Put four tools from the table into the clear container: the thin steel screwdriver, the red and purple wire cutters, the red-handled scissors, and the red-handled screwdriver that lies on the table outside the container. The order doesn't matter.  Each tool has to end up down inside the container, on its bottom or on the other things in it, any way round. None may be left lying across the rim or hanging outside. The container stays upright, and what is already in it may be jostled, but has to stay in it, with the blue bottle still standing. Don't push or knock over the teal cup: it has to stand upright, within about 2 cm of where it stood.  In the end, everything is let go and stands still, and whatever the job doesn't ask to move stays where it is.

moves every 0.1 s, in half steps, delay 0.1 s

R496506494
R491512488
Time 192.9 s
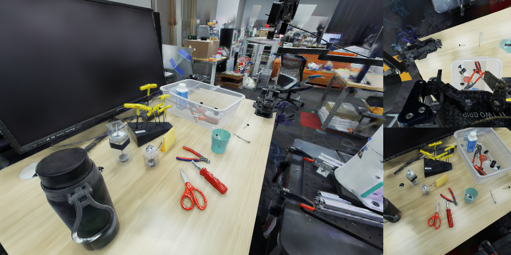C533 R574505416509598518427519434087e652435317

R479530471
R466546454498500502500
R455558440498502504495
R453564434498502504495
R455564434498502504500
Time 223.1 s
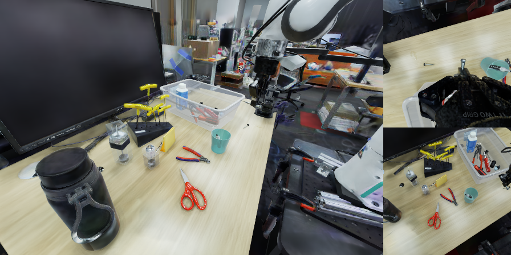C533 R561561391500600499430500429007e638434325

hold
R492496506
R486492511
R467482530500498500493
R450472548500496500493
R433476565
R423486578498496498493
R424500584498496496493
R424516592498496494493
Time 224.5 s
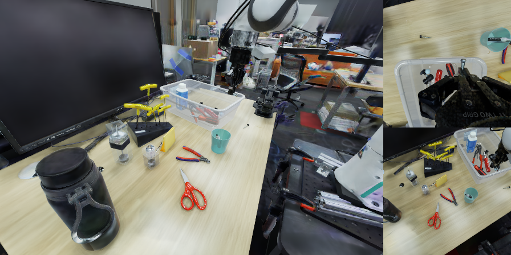C533 R540557408497600500433498426007e623436341

R430554597500496494493
R430558597500496494493
R432560595500494494493
R432564595500494494493
R434568595500494494493
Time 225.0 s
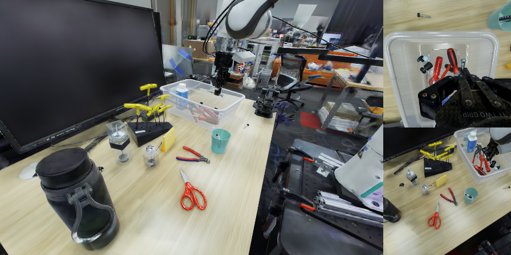C533 R528563420497600500435498424007e611442353

R436570593500494494493
R438576591500496494493
R440582589500496494493
R442584587500496494493
R450596578500494494493
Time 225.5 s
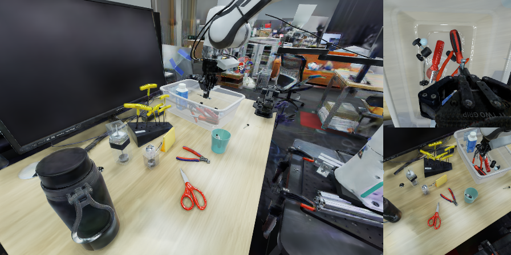C533 R516573432497600500437498422007e600452364

R459600570502494494493
R469600561502496494493
R478582551502498494493
R482572547
R486564543
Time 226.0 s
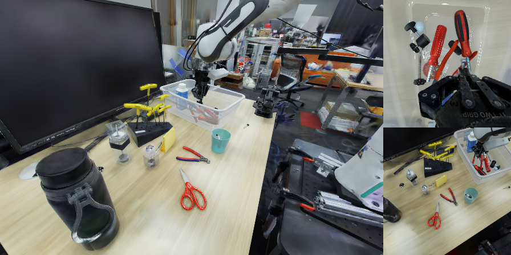C533 R510585438499600498439498421007e592463372

R488560539504496498493
R492556536504496498493
R494548534
R493546532
R495544532
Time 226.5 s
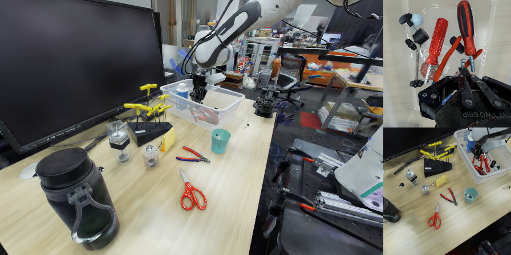C533 R508591440499600497440498420007e589468374

R497546530506500498493
R497548530506500498493
R497548530506500498493
R497544530506500498493
R497538528506500500493
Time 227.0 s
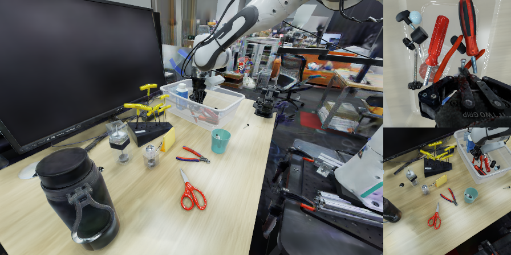C533 R508594440500600497440498420007e589470375

R497532528506500500517
R497528528506500500517
R499528526506500498516
R499528526506500498507
R499528522
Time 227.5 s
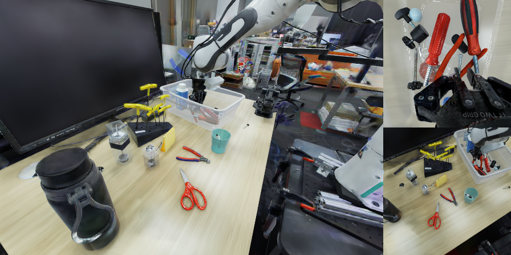C533 R508596441500600498440498420024e588471376

R499522516
R496512508
R496502504
R498494500
R500492498
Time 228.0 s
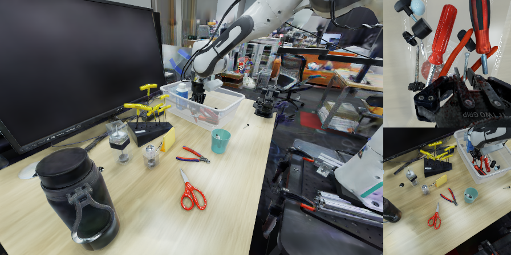C533 R508600444500600500440500420024e587474378

R502494496
R504496494
R504496492
R504496492
R504496494
R506496494
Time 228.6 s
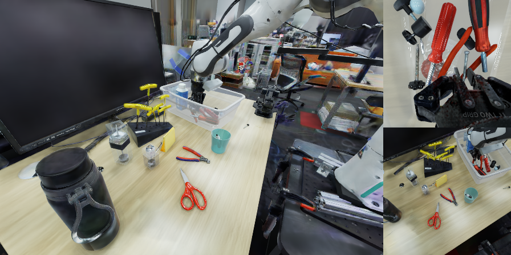C533 R507599444500600500440500420024e587474378

R506496496
R508496496
R508496496
R508496496
R508498496
R506498496
R504498498
hold
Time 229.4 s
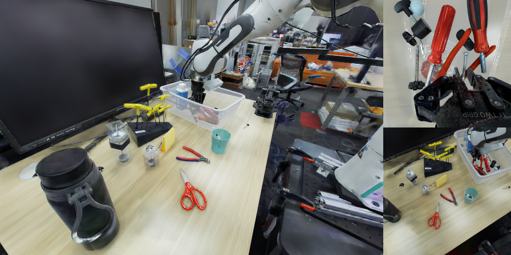C533 R508599444500600500440500420024e587474377

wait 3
R500492500
R500482498
R500456490
R499430484
R499398470
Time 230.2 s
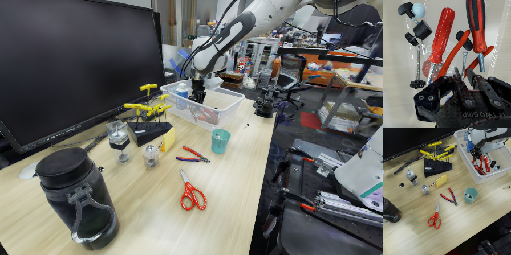C533 R508596444501600500440500420024e588472376

R496374456
R495362440
R497360428
R498368414
R498376406
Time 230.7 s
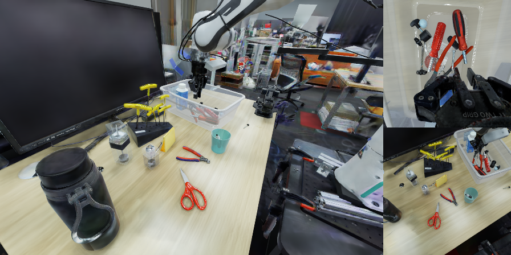C533 R507573437501600501440501420024e593460368

R497390392498498502500
R495398384
R495422384
R495440390
R495456396
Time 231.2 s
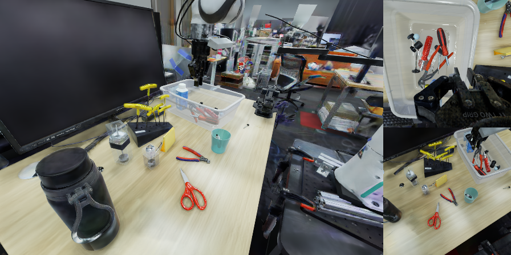C533 R506552419502600501441502419024e601448357

R493480398498500504505
R491498398498500504505
R489510398
R486530407
R482546415498500508500
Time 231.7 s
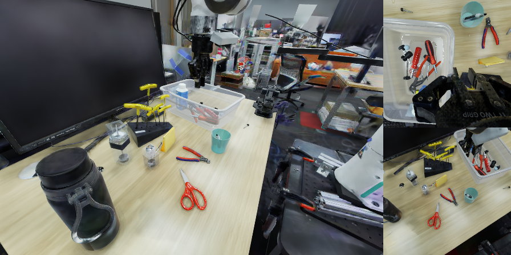C533 R507549400503600501441502419029e605443349

R480558421498500508500
R481570429498502508500
R479574435500502508500
R475578441500502508500
R474584447500500508500
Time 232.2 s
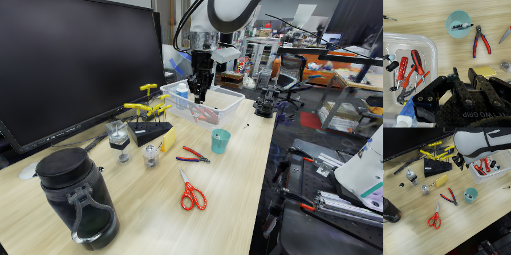C533 R507559387504600500441502419029e606442346

R472590451500500508500
R470594453500500508500
R468594453500500506500
R468594453500500506500
R466588456500500506500
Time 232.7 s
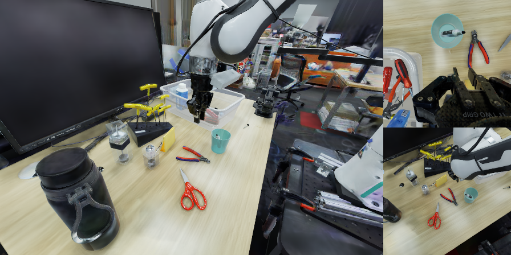C533 R507576376503600500441502419029e601445346

R466568467500500508500
R469558471500500508505
R469550477500500508505
R471546479500500508500
R471542479500500506500
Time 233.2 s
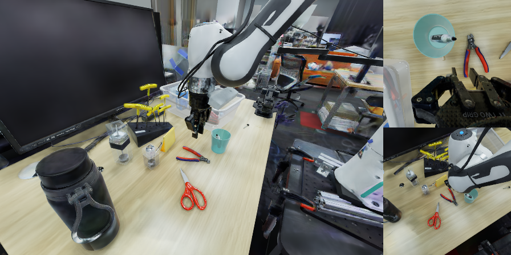C533 R507587370503600500441502419034e595448347

R471538481500500506500
R469532485500500506500
R469528487500500508500
R472526491500500508500
R472528491500500508500
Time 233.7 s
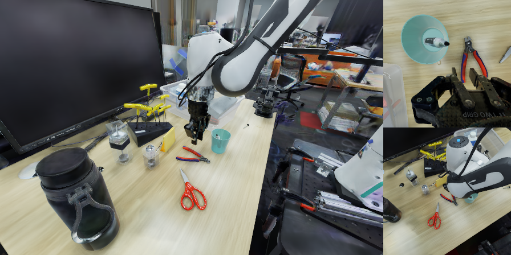C533 R506592367503600500441502419034e593450347

R474528491500500506500
R474522493500500506500
R472518495500500506500
R472512497500500508500
R472510499500500508500
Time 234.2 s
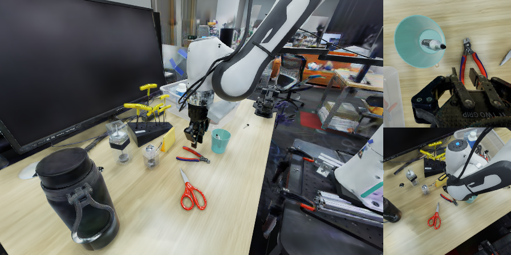C533 R506594365503600500441502419034e591451348

R472510499500500508500
R474510499500500506500
R478510499
R482508501
R486504503
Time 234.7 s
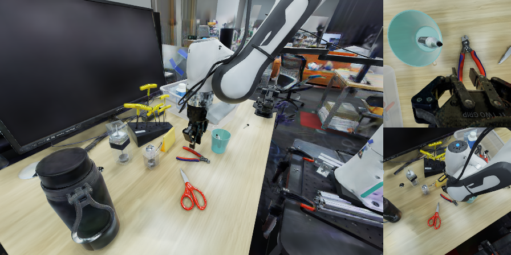C533 R504595365501600500441500419034e590452348

R488502505
R494500504
hold
hold
hold
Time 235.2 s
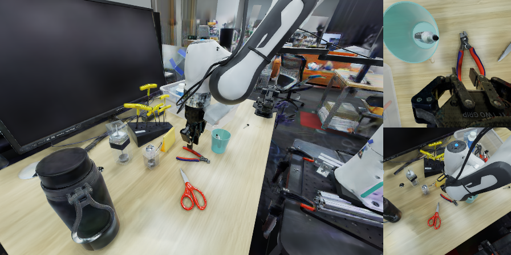C533 R502596365500600500441500419034e589453348

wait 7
R504508498500496500500
R506518498500492500500
R506528496500490500500
R506534496500488500500
R502534496500488502500
R498532498500490504500
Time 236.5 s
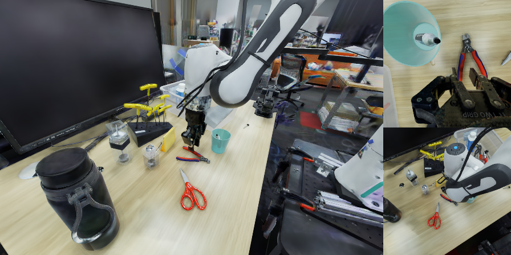C533 R504599365502600500444501417034e588454349

R496526500500492504500
R494522502498494504500
R494516502498496504500
R492512502498496504500
R490508502498496504500
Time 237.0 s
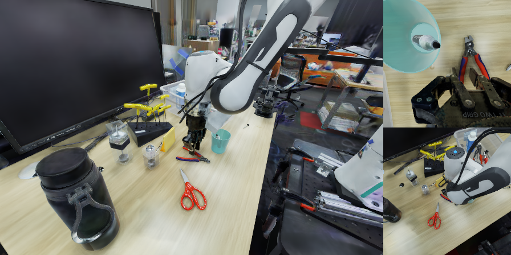C533 R505602364502600500445502417034e586456350

R490506502500496504500
R488506503500496506500
R488504503500496506500
R488504501498496504500
R494504500
R496504500498496502465
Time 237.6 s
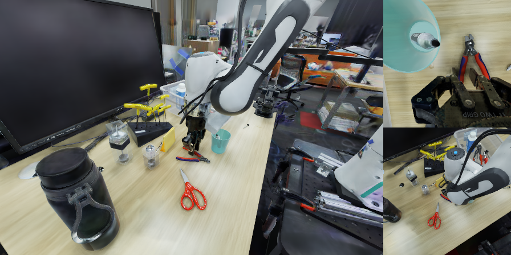C533 R504603365501600501446501416034e586456350

R498502500498498502465
R500500500498500502469
R502500500498500500479
R502492500498502500486
R500484500498502500486
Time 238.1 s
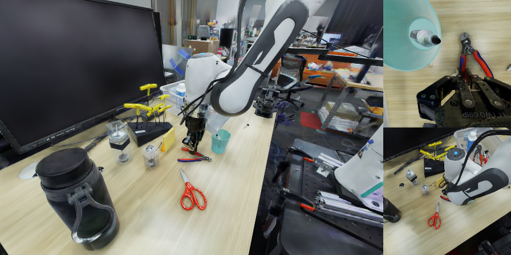C533 R503604365500600501447501415013e586456350

R500464500498502500486
R502446500
R506414504
R512388505
R521364511
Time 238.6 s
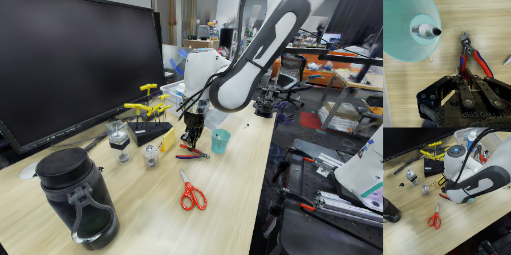C533 R501599366498600501447500415013e588455349

R525348515
R531354521
R533366523
R533408513
R528446501
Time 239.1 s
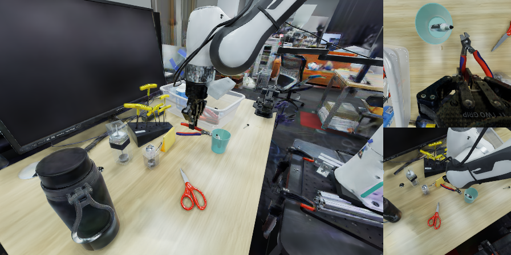C533 R502576371498600501447500415013e598446346

R524476491498500494490
R521490487496500494490
R521492487496500494490
R518492491
R514490495
